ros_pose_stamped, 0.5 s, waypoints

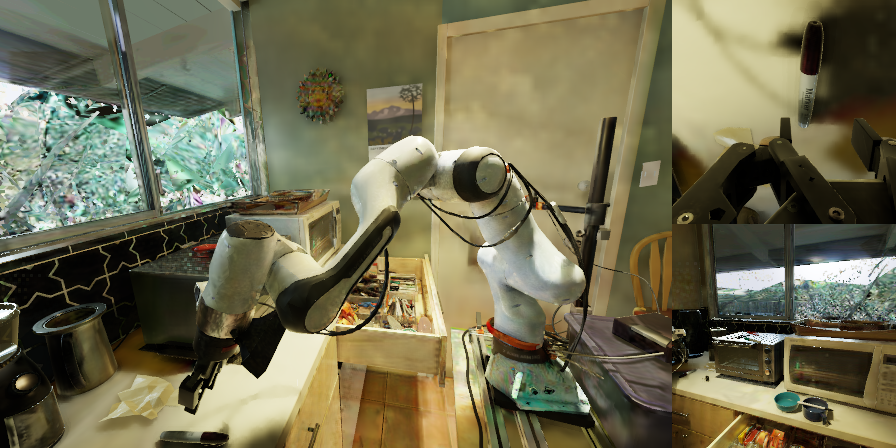R 604 465 110, 38 10 -92, -25 97 0, 50. Camera 203 761 515, 36 -91 -22, -93 -36 -5
pose: {position: {x: 0.6036, y: 0.4652, z: 0.1096}, orientation: {x: -0.123, y: 0.972, z: 0.024, w: 0.201}}
gripper: {position: 0.0496}

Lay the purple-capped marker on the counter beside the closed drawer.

finished: true
